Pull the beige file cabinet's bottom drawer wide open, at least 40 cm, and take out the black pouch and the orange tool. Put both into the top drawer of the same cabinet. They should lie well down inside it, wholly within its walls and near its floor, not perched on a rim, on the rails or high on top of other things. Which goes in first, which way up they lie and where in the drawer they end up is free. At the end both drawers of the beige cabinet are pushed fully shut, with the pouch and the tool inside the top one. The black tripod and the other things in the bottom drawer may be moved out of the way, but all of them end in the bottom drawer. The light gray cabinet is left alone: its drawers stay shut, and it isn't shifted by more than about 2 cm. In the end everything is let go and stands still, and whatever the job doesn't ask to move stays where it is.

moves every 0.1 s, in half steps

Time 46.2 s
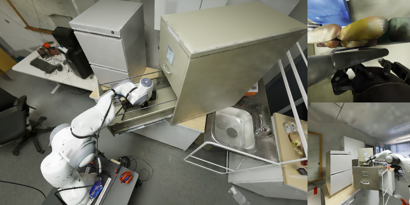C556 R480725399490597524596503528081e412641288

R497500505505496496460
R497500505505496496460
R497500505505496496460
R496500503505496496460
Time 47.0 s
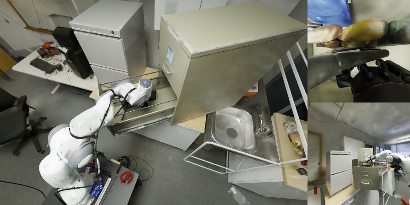C556 R480725400492596526595500530050e411641288

R499504497
R499504497
R499504497
R499504497
R499504497
R498504499
R498504499
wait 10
R498492499
R498480499
R502480488492500498490
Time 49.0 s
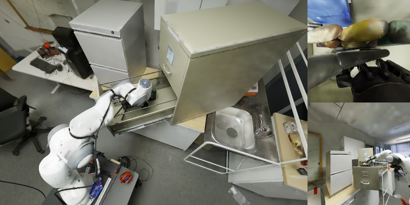C556 R479725400492596526596500530050e410640287

R506482476486500497490
R515480460477500492490
R527476448470500488490
R533460441465502485490
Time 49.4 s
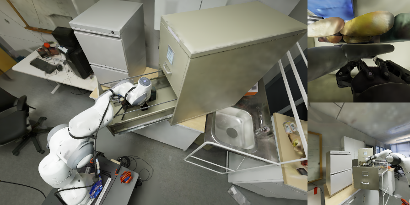C556 R479725394493598517595502532050e410640287

R537446438464504482490
R541428452473506483490
R541414468484508484490
R546398480492512482490
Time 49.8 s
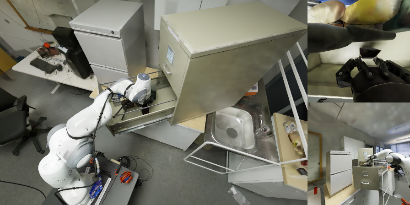C556 R482721386497600504595502533050e410640287

R548388483496516479490
R546364491505524482490
R539342496515528485490
R527322497528528495490
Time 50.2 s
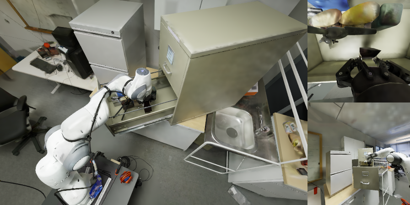C556 R487706384503600507597496525050e408639285

R514358499524522498490
R505352496531522506490
R491352488536516513490
R482340479541510521490
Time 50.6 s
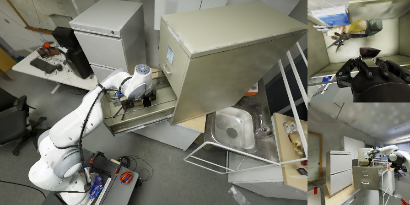C556 R486689383499597522599498516050e405635279

R475336463543498522490
R470338451544486520490
R464352441540474515490
R462366437537466512490
